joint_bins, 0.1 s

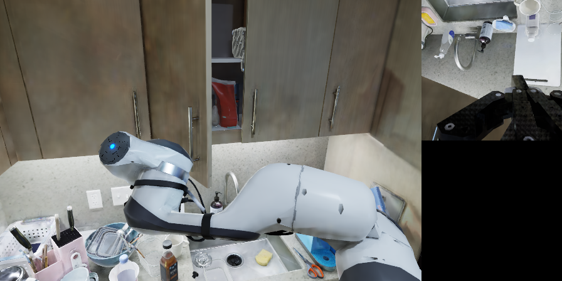R joints -4 5 21 -84 -48 99 67, 658 0 582, 37 -64 -68, 75 63 -18, 0. Camera 101 422 982, 63 -70 -33, -75 -67 0

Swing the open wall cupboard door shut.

133 139 125 146 115 119 128 1
